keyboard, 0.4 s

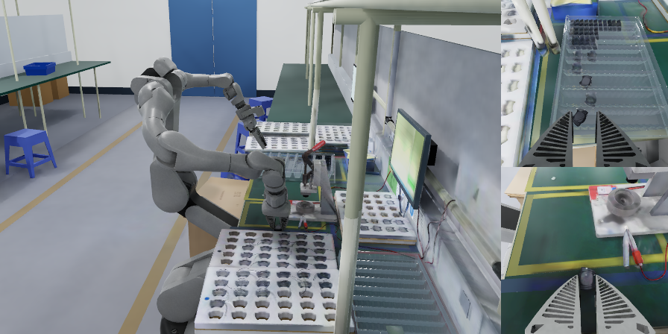R 107 797 1515, 9 87 49, 98 0 -18, 26. L 73 710 2295, 50 86 -9, -18 0 -98, 41. Camera 818, 0 34 94, 100 0 0

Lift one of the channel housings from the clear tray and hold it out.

R> r19 x4 L> x1
